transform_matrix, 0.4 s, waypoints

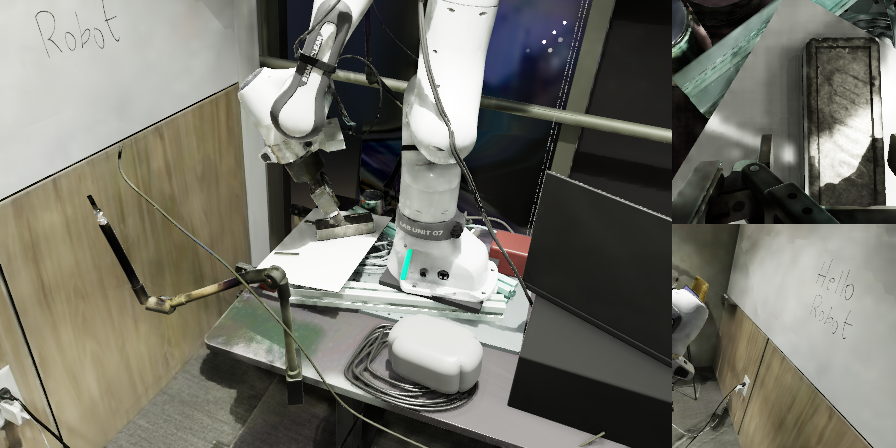R 213 -41 103, -46 -19 -87, -52 85 8, 73. Camera -249 947 790, 36 -76 -55, -90 -43 0
matrix: -0.722 -0.520 -0.457 0.213 -0.489 0.850 -0.194 -0.041 0.489 0.084 -0.868 0.103; gripper: 0.073

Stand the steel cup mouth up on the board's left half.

matrix: -0.698 -0.061 -0.714 0.255 -0.129 0.991 0.042 -0.129 0.705 0.122 -0.699 0.128; gripper: 0.072
